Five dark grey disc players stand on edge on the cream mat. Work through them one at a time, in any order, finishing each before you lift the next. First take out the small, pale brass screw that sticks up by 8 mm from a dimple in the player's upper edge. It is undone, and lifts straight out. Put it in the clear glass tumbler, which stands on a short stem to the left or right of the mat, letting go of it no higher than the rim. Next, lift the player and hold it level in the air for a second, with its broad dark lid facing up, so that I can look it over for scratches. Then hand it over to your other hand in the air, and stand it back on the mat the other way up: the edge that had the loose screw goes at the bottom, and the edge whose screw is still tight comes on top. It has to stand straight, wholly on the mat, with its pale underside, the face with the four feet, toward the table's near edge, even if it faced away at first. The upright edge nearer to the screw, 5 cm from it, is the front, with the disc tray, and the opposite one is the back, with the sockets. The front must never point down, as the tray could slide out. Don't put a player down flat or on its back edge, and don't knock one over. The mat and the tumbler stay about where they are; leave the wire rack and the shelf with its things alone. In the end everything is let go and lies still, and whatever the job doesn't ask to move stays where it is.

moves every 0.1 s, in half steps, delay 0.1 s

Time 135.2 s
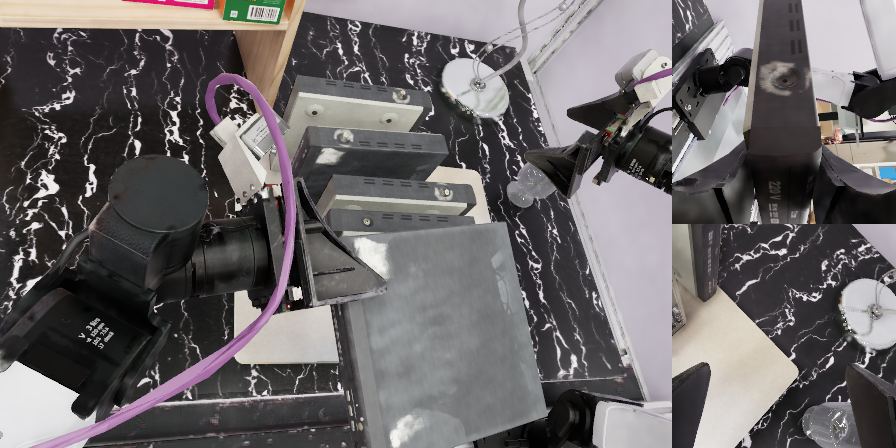C558 R606614358443538573566469568087 L538600294594508532514403482033

R479480494536480480500 L431398631498404464490
R463468486554470470500 L425408633500404460490
R451454474568464463500 L425432633500406462490
R445438472581460459500 L427446629500410462490
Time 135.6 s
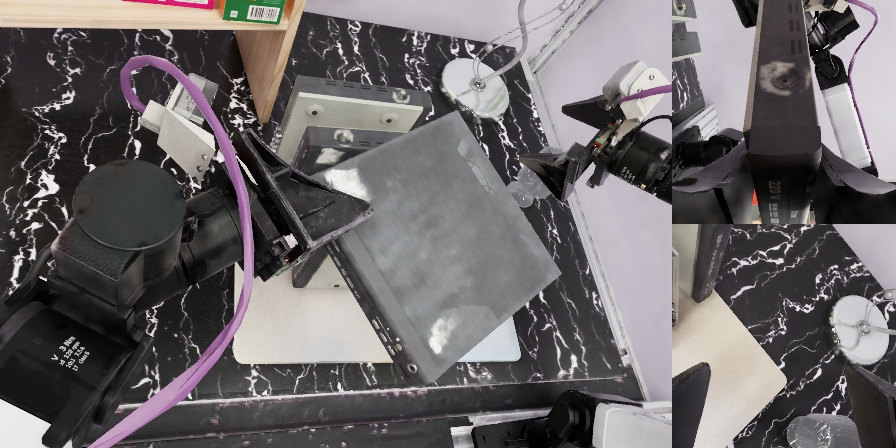C558 R602613357440534572557455569087 L531593307577503564510401494033

R445434472587462457500 L446468611499426470490
R445436472589464458500 L463490595496442477490
R445438470589468459500 L474498568500460486490
R447438468591470460500 L481494548503472490490
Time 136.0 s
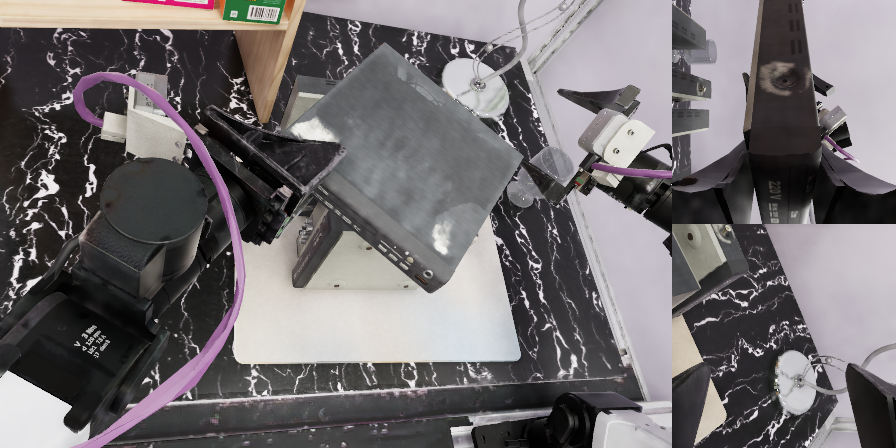C558 R593606352430519569532422554087 L527596320556507583504400505033

R450434464593474462500 L482472532511480489490
R452434463594476464500 L485456527515484488490
R454444463581480473500 L487452523517486488490
R458456463567482479500 L489452523517486488490
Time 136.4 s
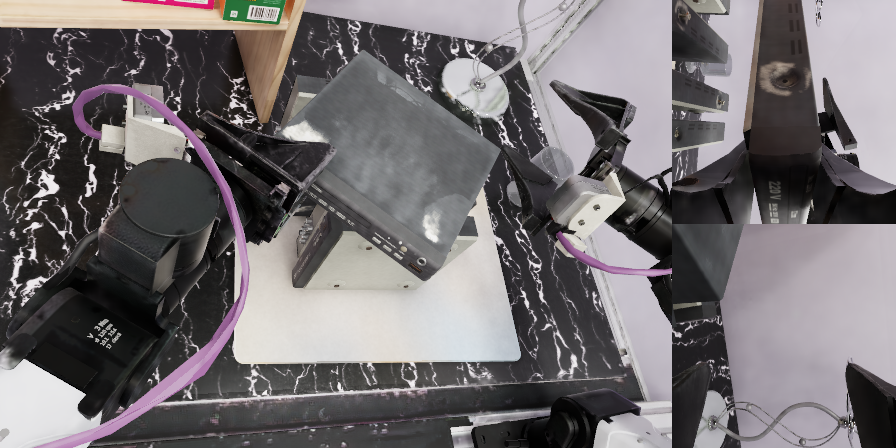C558 R584599346421505561510403522087 L526600322552511585504401510033

R474470477546490487500 L487452523517486488490
R489482487529496493500 L487452523517486490490
R500490496517500496500 L488450521519486490490
R502496498508502497500 L490448517519490490490
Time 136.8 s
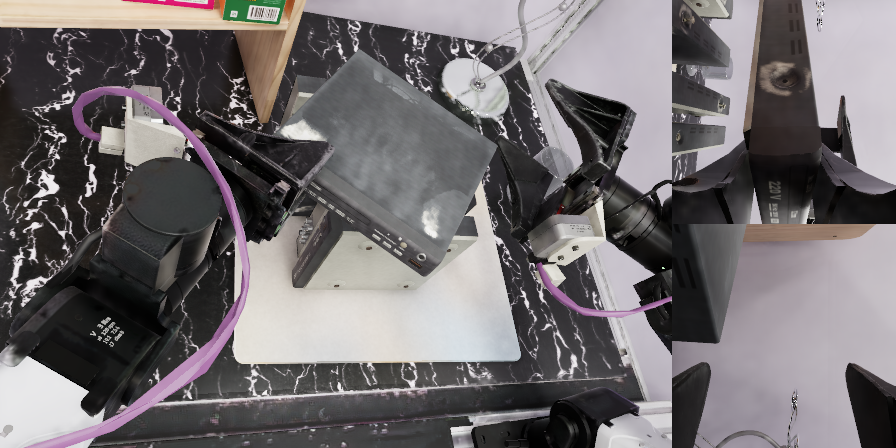C558 R579594342416498555503400501087 L526601324550512586504401511033

L495444510521494490490
L500446504519498490490
L500454500517500492490
R504502500 L502464498513502493490
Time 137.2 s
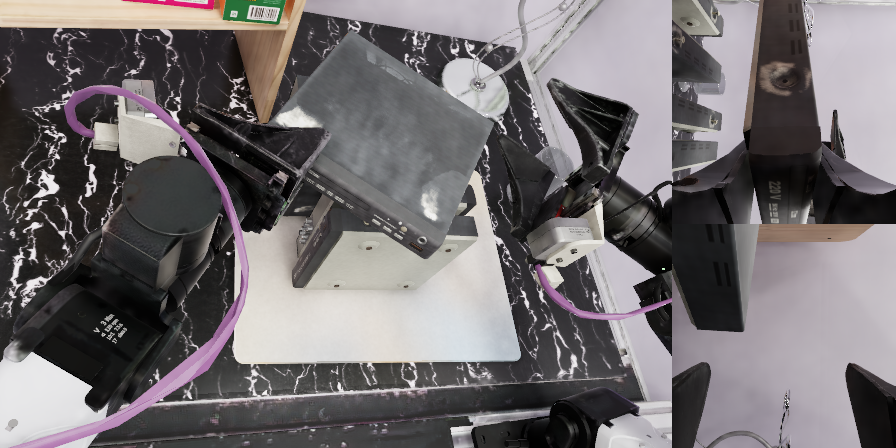C558 R579594342416498555502400498087 L524598326546507589502400507033

R502504502 L502474498509502495490
R502504502 L502480498506502497490
L502484498
L502486498
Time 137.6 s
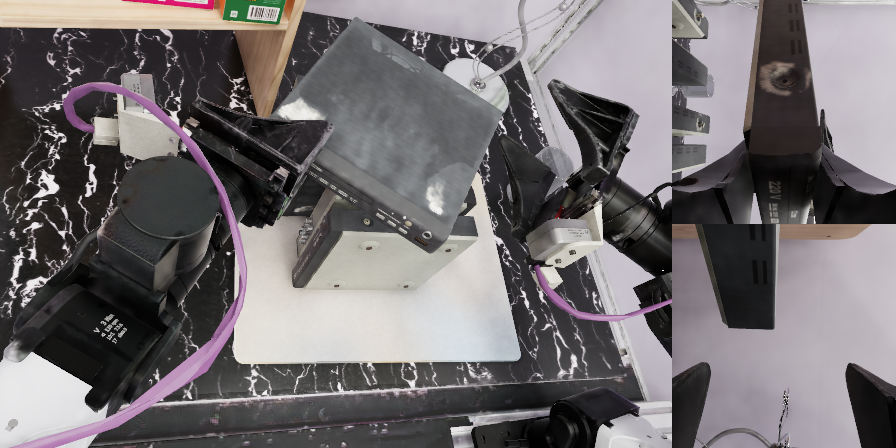C558 R579594342417498555501400498087 L524596326546504589500400504033

L502488498
L502488498
R473500485502484502500 L500488500
R447500470504470502500 L500488500
R414506444502452502492 L500490500
R391510426500440502492 L500490500
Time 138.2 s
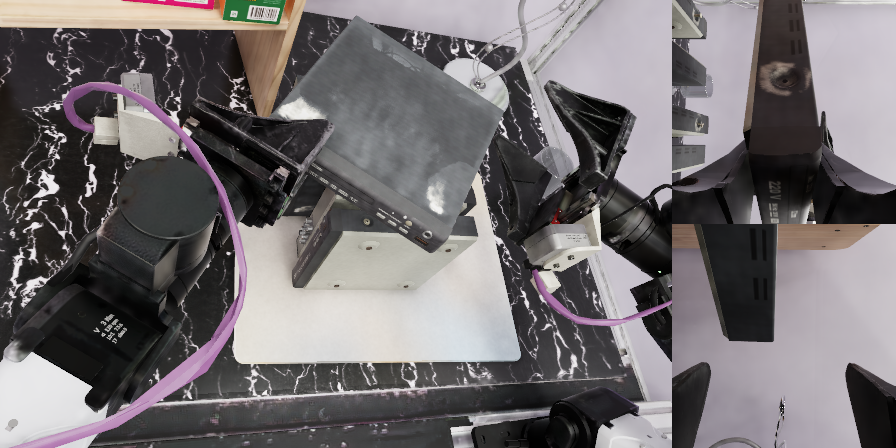C558 R576593340414496550502400496086 L524595326546503589500400504033

R391518416498438500479 L500490500
R397520412496440500485 L500490500
R424518427496452500490 L500490500
R444514444496464500500 L500490500
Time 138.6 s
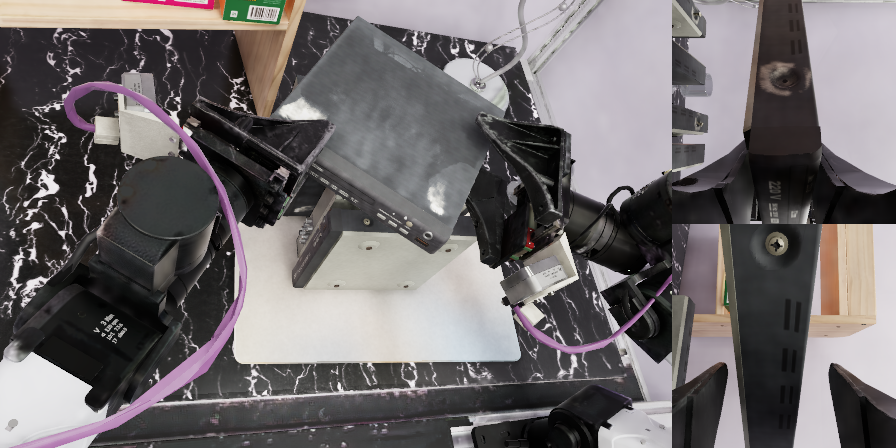C558 R559597329403497523502400498065 L525595326546503589500400504033

R471508467498478500460 L500490500
R486504480498486500460 L500492500
R493504489496492500460 L500494500
R495508489496492500468 L500494500
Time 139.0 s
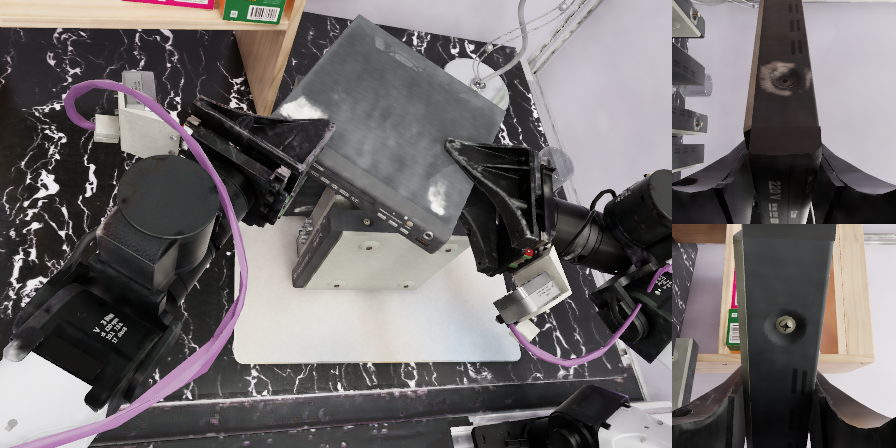C558 R554597325401496514503400498033 L525595326546503589500400503033

R495490489504492502468 L500518500496500504490
R497472488511492507468 L500542502487500509490
R498446486523494513490 L498574500478500516490
R500422482532494518490 L498604498469500523490
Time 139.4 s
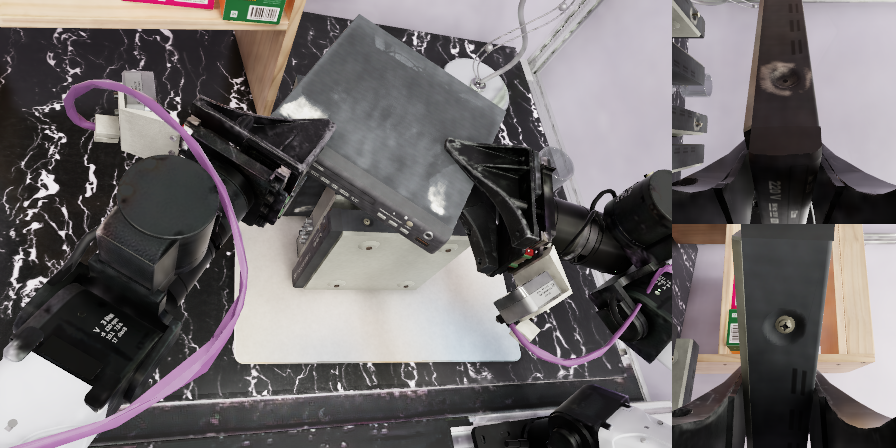C558 R554597325401496514504400498033 L525595326546503589500400503033

R502412480538494518490 L498620496465500526540
R502400478542494521490 L497634494460502530540
R512406485540498519490 L487638494459500530540
R521412494538502516490 L474650495454498533518
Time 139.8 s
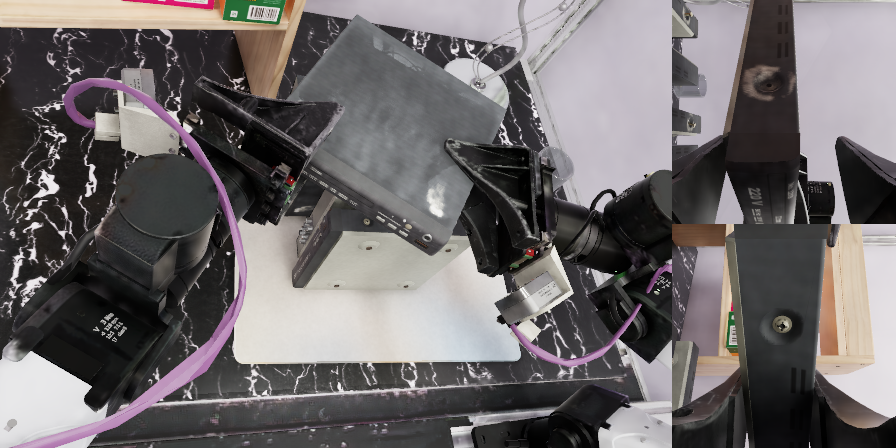C558 R554597324401496513504400499032 L525593326547501589498400502070

R545402513537518514490 L437662501452490537514
R566392525535530510490 L402668511449480539509
R576382522530540505490 L386668514451486561500
R575374516526544501490 L392672510451498583500
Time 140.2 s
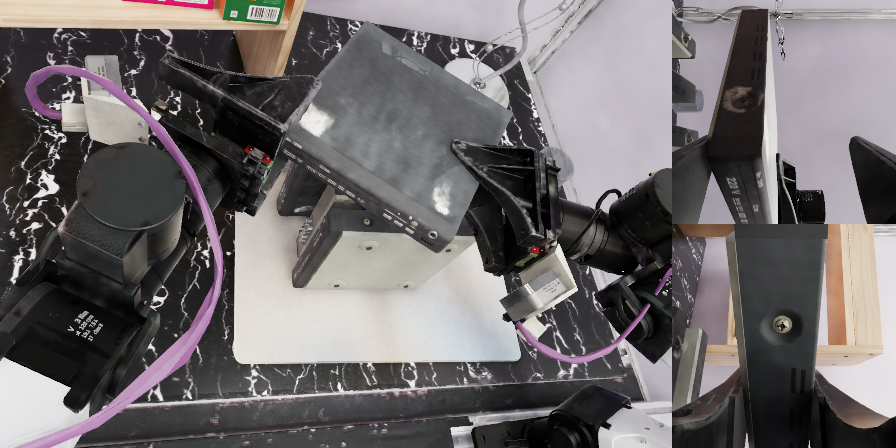C558 R558598326402499518501400501032 L516591328540500592499400501086

R565362493519540496490 L415664505452522609500
R561354475515536494490 L436658499450540625500
R563354459507534491490 L459664491451560635500
R564360447501532488490 L470676481451572637500
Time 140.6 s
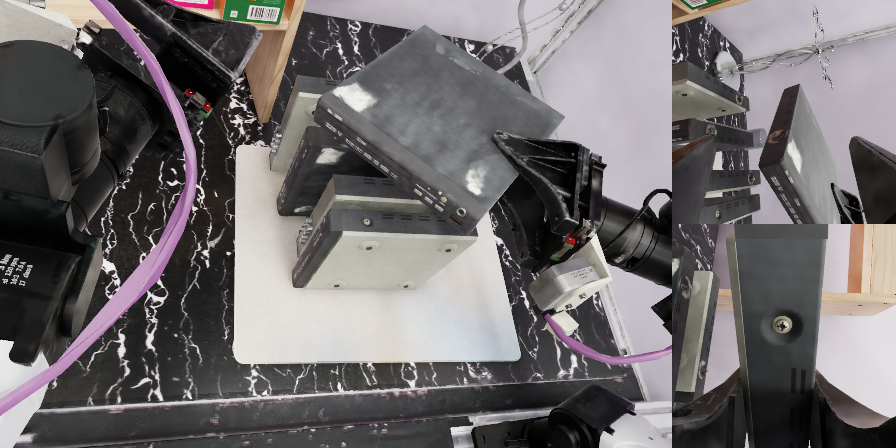C558 R567593327408511537492401510032 L501587335535509593537407495086

R565378441490532485490 L473680469455580636500
R567396441480534482490 L474676463459586632500
R571412437470534483490 L477668457464592629500
R575424436464534482490 L479662455470598627500
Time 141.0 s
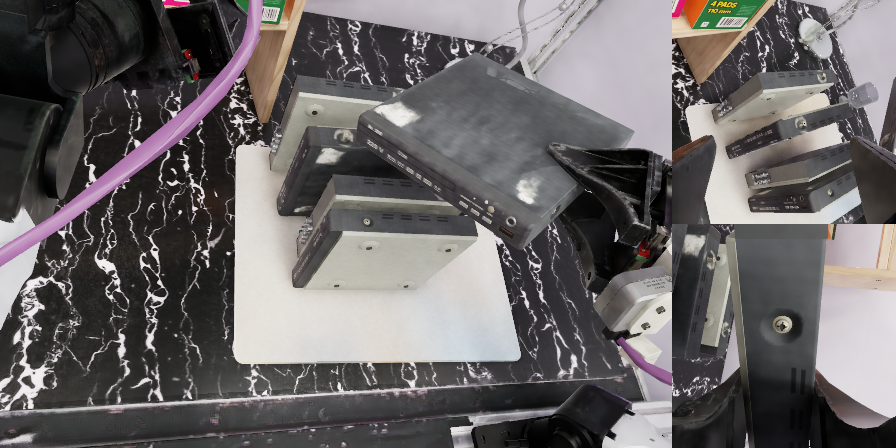C558 R575584316416531544479406527032 L497588342545528585580444476086

R574444430456534481490 L489662453472600628500
R567462423448532482490 L498664447474600626500
R544488426444528482490 L537658438476596610500
R525508436441526483490 L572650427478592594500
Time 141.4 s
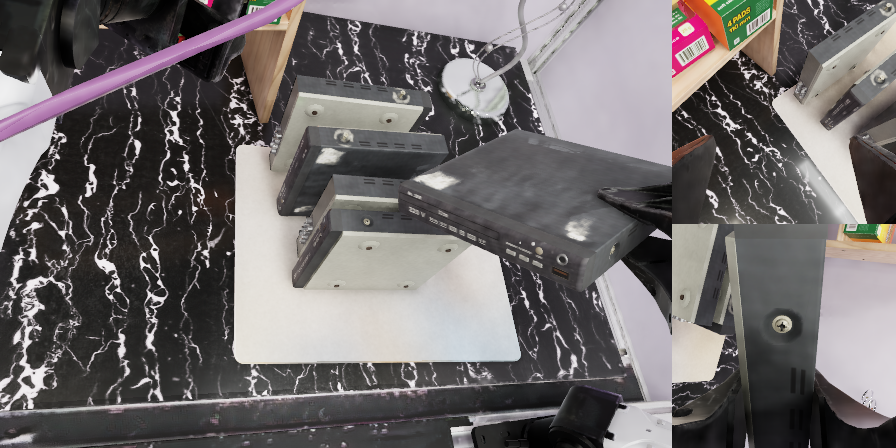C558 R583581303428558538468423555032 L496589347550545574583497445086

R497530453441528485490 L577636424476572570500
R478542463443528490490 L564618431476554554500
R443556488442536498490 L528608443472532539500
R415566505441542504490 L507604453468518531500
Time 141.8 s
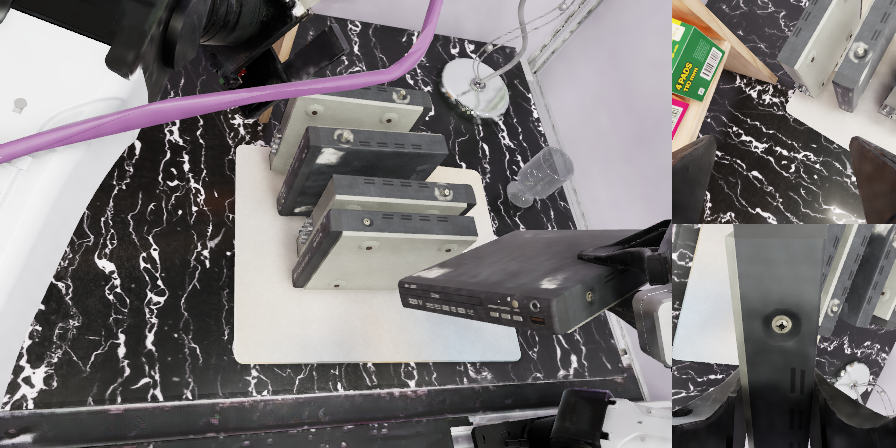C558 R583591294445581521463454581032 L511590345559550563559527424086

R398592529445546502490 L491612457463510526500
R388612548450548499490 L485620456459508526500
R401604558462542496490 L483624454455506525500
R417590555475536493490 L483626450453506525500
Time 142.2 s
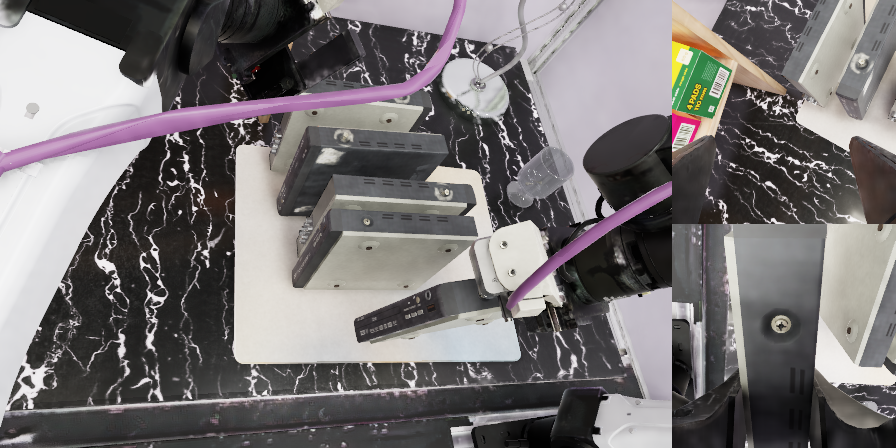C558 R572611296461592505478486596032 L513587346560548564556532424086

R442552536484524498490 L483628450453506525500
R464526520492516501490 L483628450453508525500
R481502508495510506490 L484626448453506523500
R492488503497506508490 L482620446451506521500
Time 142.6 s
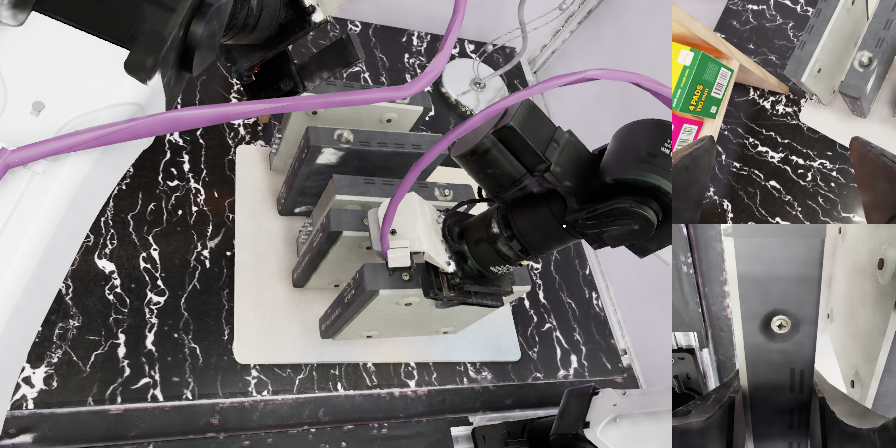C558 R564624302469595500488496599032 L513589347559549564555534423086

R496484502499504508490 L482602444456502517500
R496484500499504508490 L486570448462502512500
R496484500499504508490 L487548452471500507500
R498484500499504508490 L490532459477500506500
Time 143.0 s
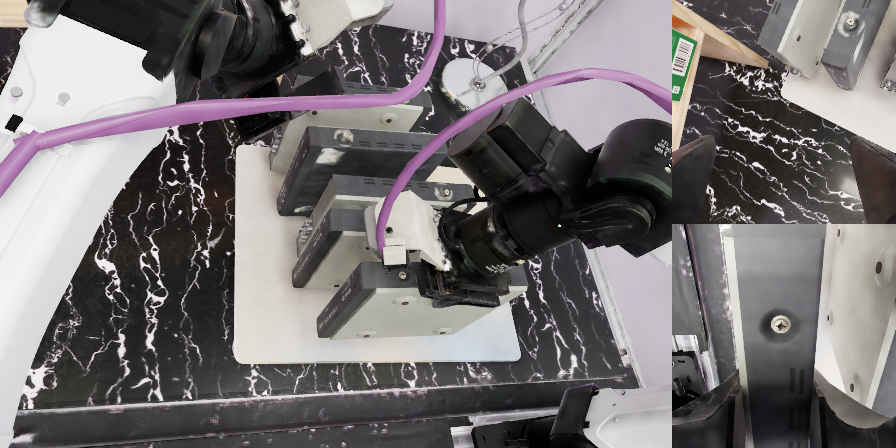C558 R564625302469595500489496599032 L512599344557560557551529419086

R498484500499504506490 L492526465479500504500
R498484500499502506490 L493518471484500502500
R496484498499500506490 L494512477488500501500
R496484498 L498504486494500499500
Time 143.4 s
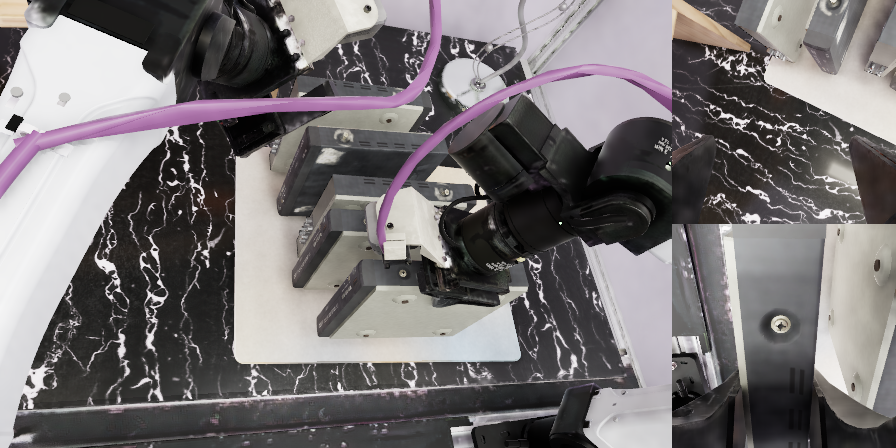C558 R564625302468595500491497600032 L511603341555565552551523417086

R496484500 L499498494
R498486500 L500494498
R500488500 L500494500
R502492500 L502494500
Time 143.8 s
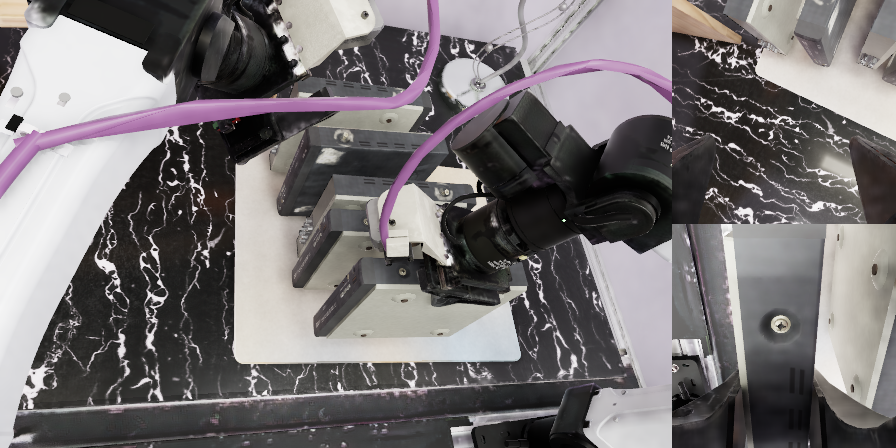C558 R563623302466594499491497600032 L510604339555567550551522416086

R502496500 L502494500
L502494500
L502494500
R502504498 L502494500
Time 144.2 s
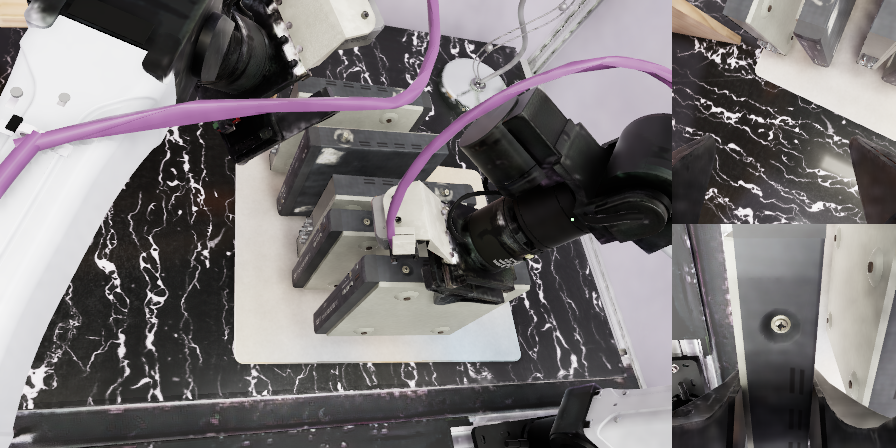C558 R563622302465594500491497600032 L511604339555566550550521416086

L502496500
hold
hold
L502498504
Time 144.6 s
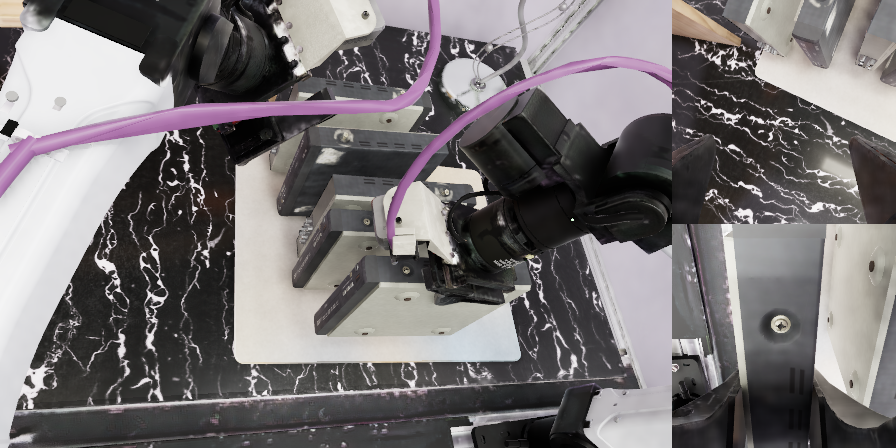C558 R563622302465594500491497600032 L511603339556566551550522416086

L500498504
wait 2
R489502507501502508490
R477500512502504518490
R468522519502504514490
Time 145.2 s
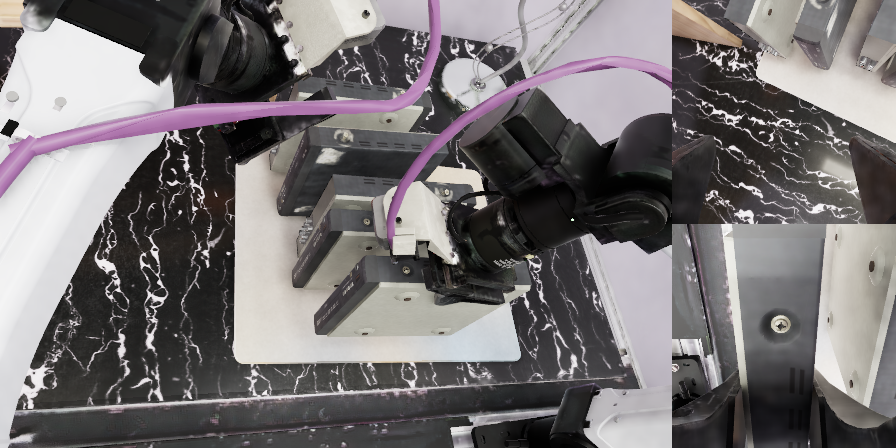C558 R563622302465594500491497600032 L511603339556566551550522416086

R463544522503504506490
R466562516502500496490
R471574509501500490490
R477572508501500490490
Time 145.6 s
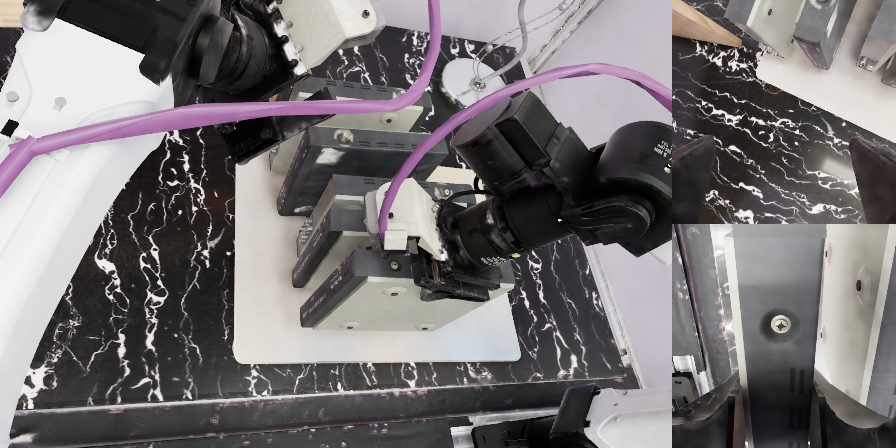C558 R560626304462592501492496600032 L511603339556566551550522416086

R483564504501500492490
R491550505503502494490
R495544506503502494490
R500540504501502492490
